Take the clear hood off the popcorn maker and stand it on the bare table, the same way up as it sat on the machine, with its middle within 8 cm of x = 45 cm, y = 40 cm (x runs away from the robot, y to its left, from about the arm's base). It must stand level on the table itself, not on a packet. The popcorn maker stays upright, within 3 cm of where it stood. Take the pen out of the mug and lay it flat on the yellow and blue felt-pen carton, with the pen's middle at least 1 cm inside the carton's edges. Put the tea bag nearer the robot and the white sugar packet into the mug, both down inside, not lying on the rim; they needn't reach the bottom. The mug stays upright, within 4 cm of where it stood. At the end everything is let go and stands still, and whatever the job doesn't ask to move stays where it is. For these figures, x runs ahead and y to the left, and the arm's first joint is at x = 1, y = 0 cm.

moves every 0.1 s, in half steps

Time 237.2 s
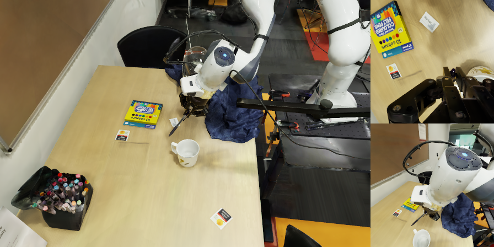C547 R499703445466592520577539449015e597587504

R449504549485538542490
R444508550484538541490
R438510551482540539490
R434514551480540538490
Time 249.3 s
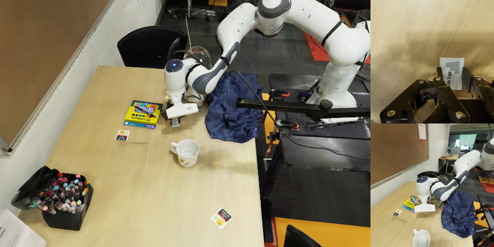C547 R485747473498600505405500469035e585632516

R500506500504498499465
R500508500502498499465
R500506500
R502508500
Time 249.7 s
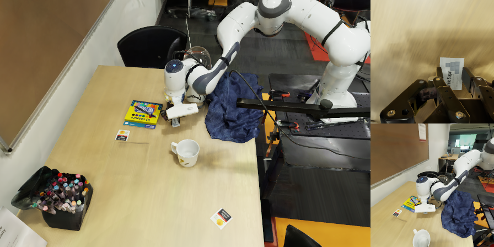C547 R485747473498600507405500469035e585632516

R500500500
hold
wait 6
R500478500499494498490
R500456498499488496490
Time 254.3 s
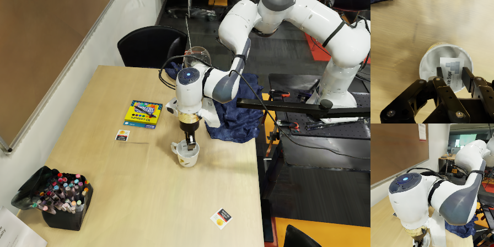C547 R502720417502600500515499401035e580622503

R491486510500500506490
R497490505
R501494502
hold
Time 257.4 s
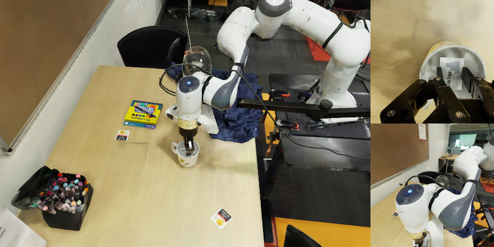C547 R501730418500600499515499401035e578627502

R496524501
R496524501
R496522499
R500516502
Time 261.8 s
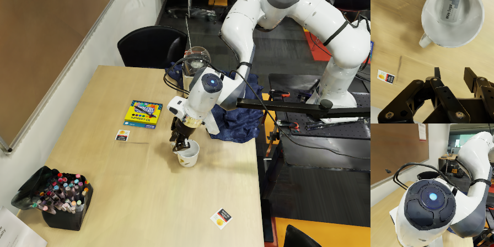C547 R485713411463593506528517405043e579616497

R424518425512486528518
R432528415511486523515
R446526435508490516506
R465534432505492512512
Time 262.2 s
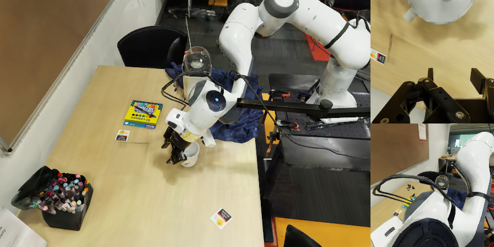C547 R478715400453588508532526409060e575618486

R484540430504492507512
R497548421505490505512
R498544435503494503505
R508544436502494499510
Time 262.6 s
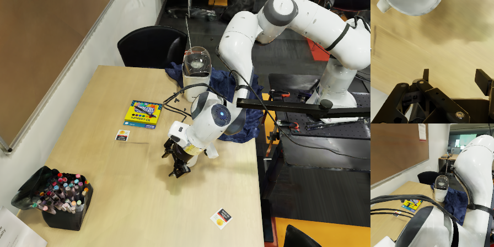C547 R480718390451587507537528411073e574621479

R517544438503494497510
R529546435505494495507
R523542450505496495500
R531544450506496493500
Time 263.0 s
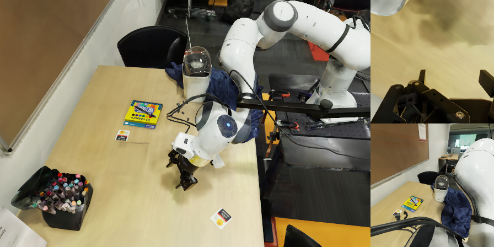C547 R486722380453588505541527413081e573623473

R539544450507496489500
R548546446507496487500
R540542456505498487500
R547540454506496485500
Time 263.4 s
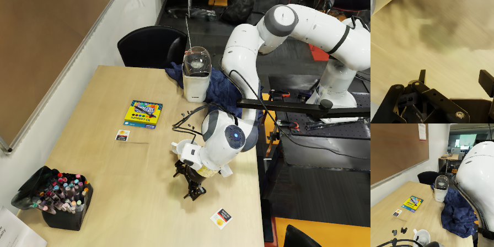C547 R493725372455589505545527415081e573625469

R553542453504496483500
R562544449505494481500
R549538461504496483500
R555540460505494481500
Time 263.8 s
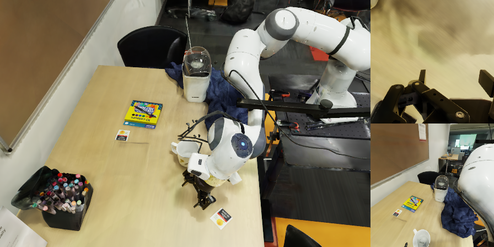C547 R501729365461592504549525417081e573626465

R560542457504494476500
R569544453502492474500
R555540462503494478500
R557544461502494474500e500540467
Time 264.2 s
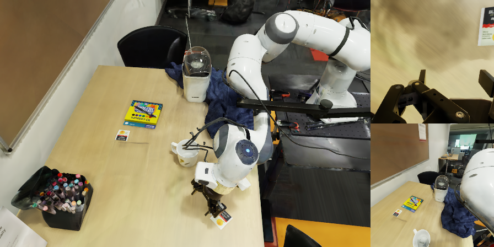C547 R511732359469595503554520418081e573628462

R562548460503492470500e503542464
R564548458502490467500
R549544467502492474500
R543548476503492472500
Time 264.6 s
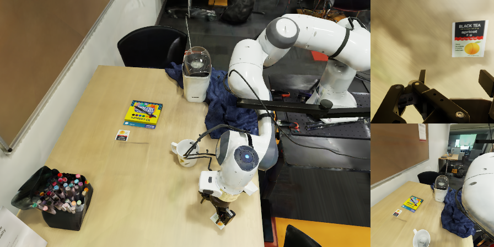C547 R520735353480598501559513421081e573631458

R538550481501492469500
R533550483500490467500
R529548484499492469500e505544470
R521548489500494475500e506538468
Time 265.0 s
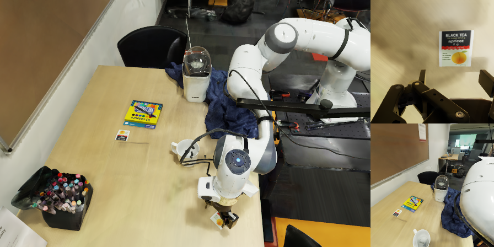C547 R525739351493600500563505423081e573634456

R512546493502494482500
R504544493501494488500
R504544493500496490500
R503548495500496492500
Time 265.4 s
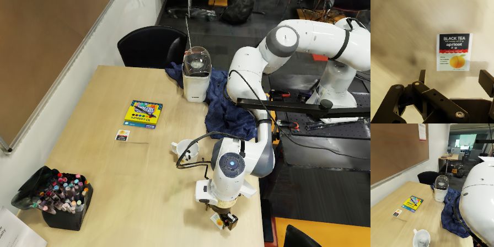C547 R525742351497600501564503423081e574635453

R505550495500496492500e506526477
R505544495500496492500e505522479
R503536495500496494500
R501526496
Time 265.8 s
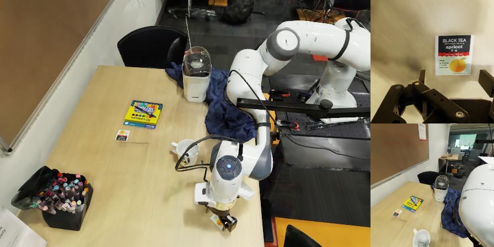C547 R526745350499600500564501424081e574636452

R500520498
R502520500
R504520501
R504520499
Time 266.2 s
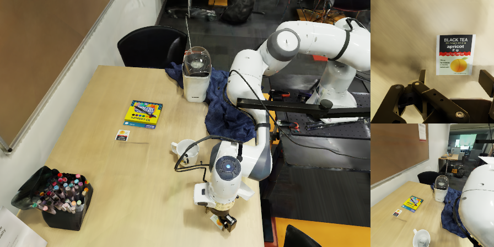C547 R525746350499600500565501424081e574636451

R505516497
R505512497
R502508499
hold
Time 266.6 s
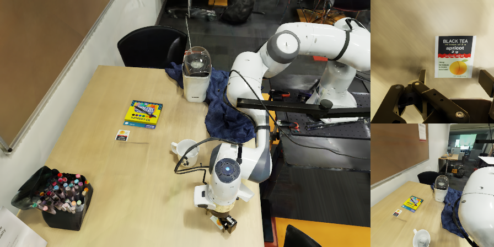C547 R526748350500600500566500425081e574638450

hold
hold
R502496500
R502496500
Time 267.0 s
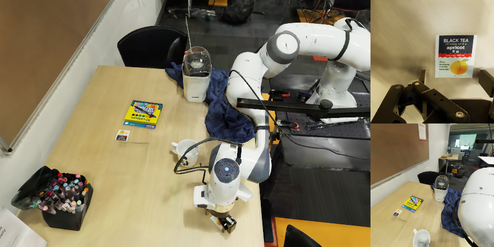C547 R526748350500600500566500425081e574638450

hold
hold
R503500505
R501500504
hold
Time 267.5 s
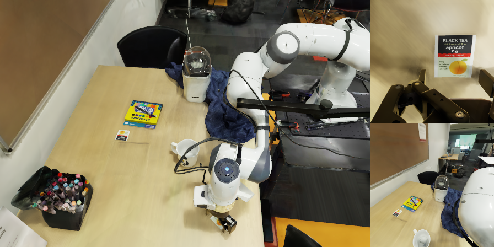C547 R526748350500600500566500425081e574638450

hold
hold
R505500503500500500486
R511502505500498500486
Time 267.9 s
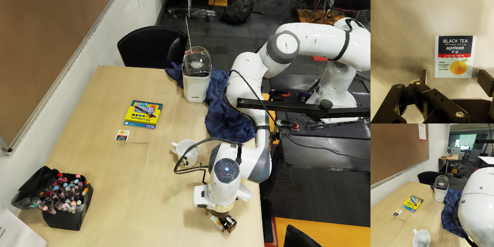C547 R526748350500600500566500425074e574638450

R512504503500498500488
R510504502
R507502504
R503500503
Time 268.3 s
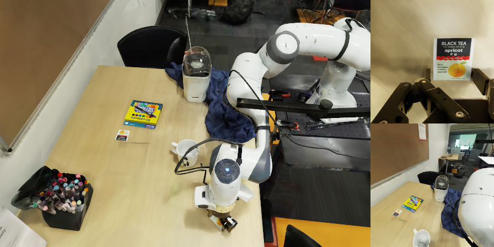C547 R527748350501600500566500425067e574638451

R503500503
R503500503
R503502503
R501502502
R501504502500500502460
R500506502500500502460
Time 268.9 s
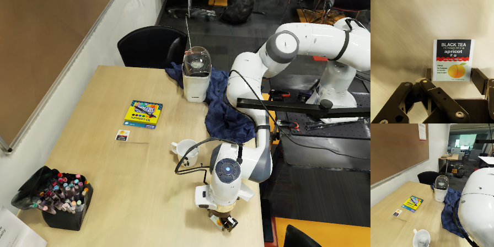C547 R527748350501600500566500425060e574638451

R500508502500500500460e502490492
R504512501500500500460e502492490
R504512499500500500460
R504512499500500500460
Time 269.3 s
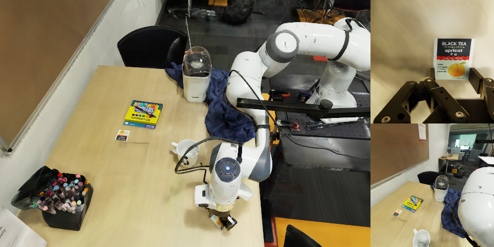C547 R527748350501600500566500425055e574638451

R504510499
R504510499
R500500500
hold
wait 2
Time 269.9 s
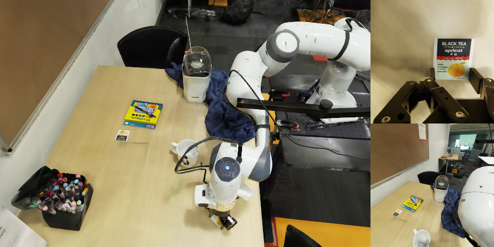C547 R527747350501600500566499425055e574637451

hold
Re500506502
Re499508504
hold
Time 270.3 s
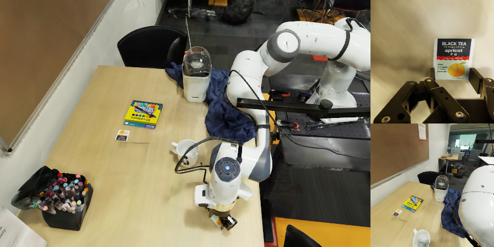C547 R527748350501600500566499425055e574637451

hold
R498482500496498501490
R498462500490496500490
R494448500475490500490
R486438505463486499490
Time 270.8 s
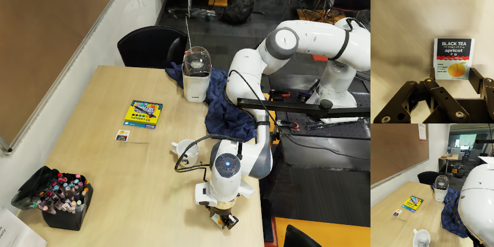C547 R527744350502600495568495427055e573636455

R478432513452482501490
R474428520448480502490e488484629
R471420524445480505490e496488631
R473414526445480505490
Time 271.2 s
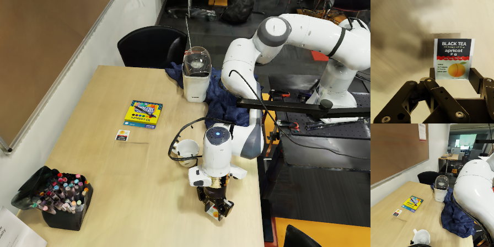C547 R523737353502596472575480437055e572635472

R469404534447478507490
R466398537447478507490
R460394544446478509490e523512623
R454392550444478511490e530518621
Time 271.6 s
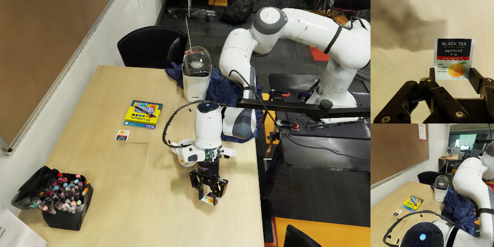C547 R517725361503587451582470452055e574636489

R449392566445480515490
R444392577446480519490
R448404578451482523490
R454414575457484522490e545524594
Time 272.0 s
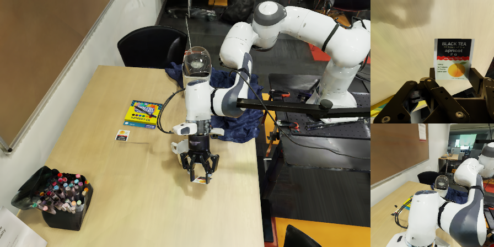C547 R510714374503576435589468468055e579639505

R458424570462486521490e542516579
R468438546471490517490
R467446550477492519490
R467450558478492523490e531498549
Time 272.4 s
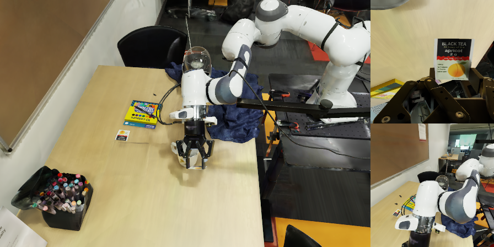C547 R507710384503568427593472478055e585641515

R463452573475490525490e538500555
R468456562481494520490
R470468573484496523490
R473476576487494526490
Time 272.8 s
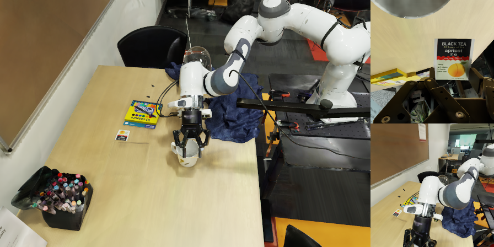C547 R504707394500563422596479484055e589641521

R474480580487492528490e538494547
R477482566488494522490e530486536
R481486561491496520490
R481490553495498519490
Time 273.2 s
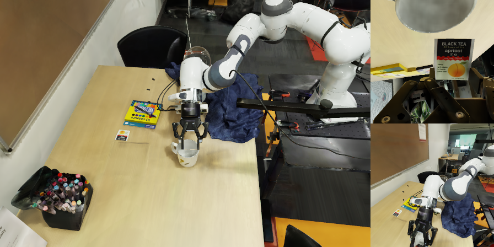C547 R503709404499559419598487489055e593642526

R480490547497498520490
R482488541496498517490e513470516
R481486536496500516490e509466513
R482486533498500516490
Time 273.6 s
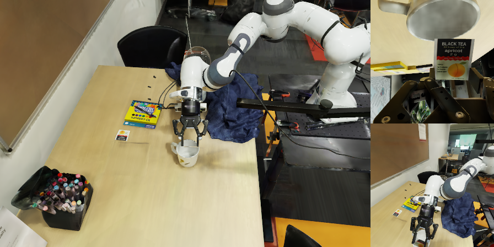C547 R502710408497557418599492491055e596642529

R482486533500500515490
R482484531503500513490
R482484531501502513490e504458507
R484484531501502513490e505456505
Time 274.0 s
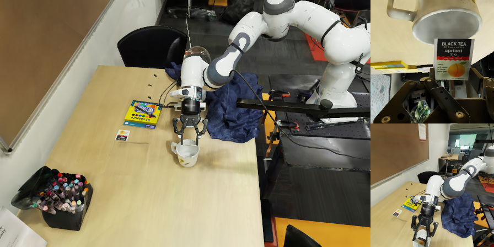C547 R502711411496556417600495492055e596641529

R485482527501502511490
R486480523504502509490
R485478519504502507490
R484478515504502507490
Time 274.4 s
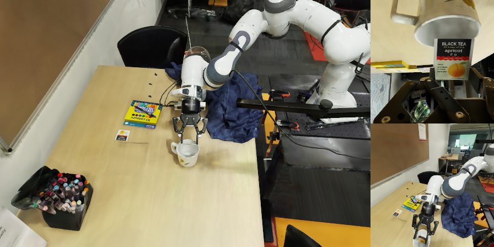C547 R502712412495556417600497492055e597639530

R484478513502502507490
R484478513502502507490
R487480511502502507490
R492486508
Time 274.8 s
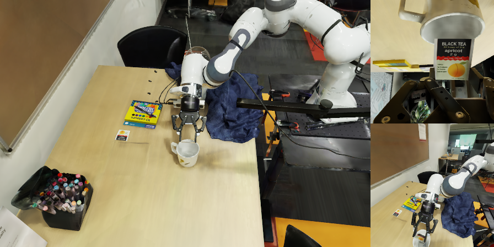C547 R500710414493557418600499491055e597637530

R497490503
R500494500
hold
hold
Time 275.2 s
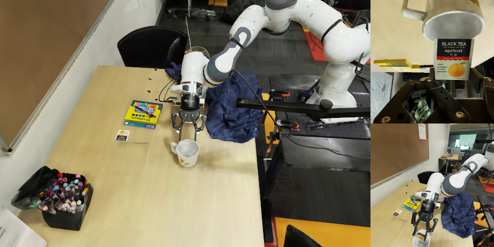C547 R500709414493558419600500491055e597635530

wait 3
R499508496
R499516496
R500530494
R500542494496500499490
R498550493e485520486
R494550490e483518484
